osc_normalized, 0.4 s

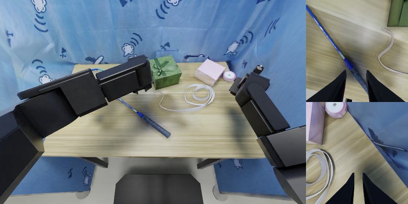R 580 -369 122, 36 -28 -89, -61 -80 0, 14. L 590 80 142, 11 2 -99, 33 -94 2, 35. Base. Camera 218 23 636, 53 1 -85, 0 -100 -1

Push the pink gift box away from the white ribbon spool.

[0.000, 0.007, -0.001, -0.003, -0.002, 0.004, 0.69, -0.072, -0.334, 0.121, 0.051, -0.097, -0.397, 0.28, 0.000, 0.000, 0.000]
